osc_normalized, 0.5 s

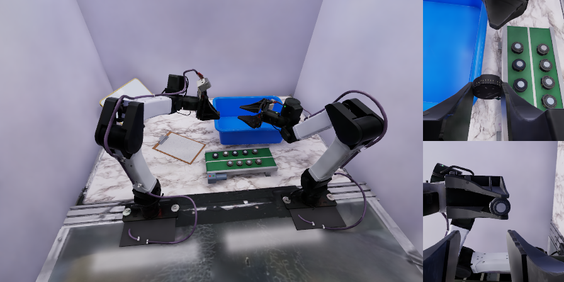R 292 -76 230, 53 85 7, -2 10 -100, 46. L 292 35 228, 3 -98 -19, -100 -5 8, 27. Camera -386 112 710, 73 -6 -68, -8 -100 0

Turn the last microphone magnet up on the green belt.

[0.002, 0.072, 0.003, 0.002, 0.000, -0.005, -0.01, 0.030, -0.102, 0.002, -0.040, -0.009, 0.003, 0.68]
